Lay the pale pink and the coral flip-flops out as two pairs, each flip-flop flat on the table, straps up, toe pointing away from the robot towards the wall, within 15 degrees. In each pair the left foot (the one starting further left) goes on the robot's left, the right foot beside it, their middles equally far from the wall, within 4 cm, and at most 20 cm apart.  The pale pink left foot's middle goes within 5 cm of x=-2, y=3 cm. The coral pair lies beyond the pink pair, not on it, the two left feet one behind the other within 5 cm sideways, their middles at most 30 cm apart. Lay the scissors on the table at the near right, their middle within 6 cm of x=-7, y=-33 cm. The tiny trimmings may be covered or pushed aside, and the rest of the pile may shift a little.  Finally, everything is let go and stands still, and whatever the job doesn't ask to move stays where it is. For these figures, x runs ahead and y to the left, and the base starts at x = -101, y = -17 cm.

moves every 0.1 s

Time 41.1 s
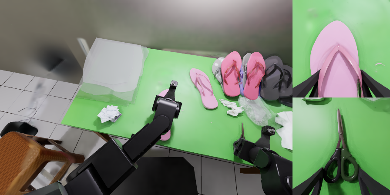C560 R599638271519588543591500458058e607578179 L524635315518585549594499466064e456605246

R498499502
hold
hold
hold
hold
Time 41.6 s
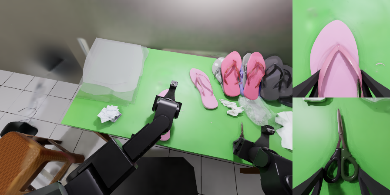C560 R598638271519588543591500459058e606579179 L524635315518586549594500466064e456605246

R500499500500500500527 L500500500500500500527
R500499500500500500527 L500500500500500500527
R500499500500500500525 L499500500500500500524
R500499500500500500507 L501496500501500499506
L501495500
